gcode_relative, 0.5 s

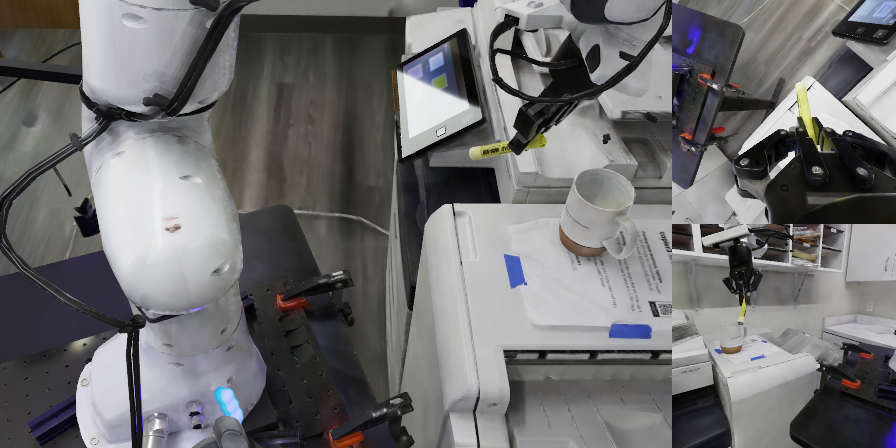R 478 115 214, -29 20 -93, 91 36 -21, 16. Camera -11 -460 839, 24 63 -74, 93 -36 0

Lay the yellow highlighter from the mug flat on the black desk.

G91 G1 X-127.1 Y46.4 Z-22.9 A12.9 B7.3 C21.5 S0.4
